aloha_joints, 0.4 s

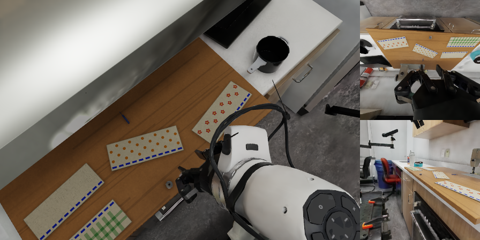R joints -1 -52 5 -154 3 134 0, 411 28 329, 53 1 -85, -2 100 -1, 46. Camera 325 141 907, 28 -26 -93, -68 -73 0
[-0.018, -0.907, 0.087, -2.680, 0.059, 2.336, 0.008, 0.53]

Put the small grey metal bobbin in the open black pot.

[-0.019, -0.702, 0.116, -2.665, 0.063, 2.367, 0.030, 0.52]
